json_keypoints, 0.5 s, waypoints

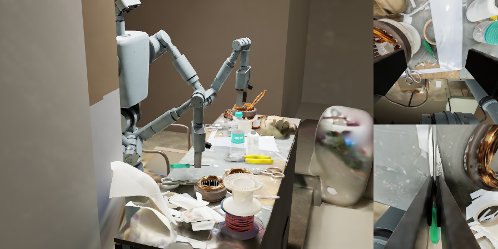R 395 -92 85, -1 0 -100, 41 -91 0, 4. L 459 416 225, -3 1 -100, 1 -100 -1, 88. Camera 948 -1737 902, -32 88 -34, 94 34 0
{"right": {"points": [396.0, -91.5, 205.4, 390.2, -81.3, 85.4, 399.9, -102.7, 85.5]}, "left": {"points": [463.0, 414.1, 345.2, 459.5, 362.0, 224.4, 458.3, 469.6, 226.0]}}

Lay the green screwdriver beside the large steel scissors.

{"right": {"points": [403.8, -56.2, 176.4, 401.8, -46.6, 56.4, 407.0, -65.9, 56.4]}, "left": {"points": [462.0, 412.1, 344.2, 458.5, 360.0, 223.5, 457.3, 467.6, 225.1]}}
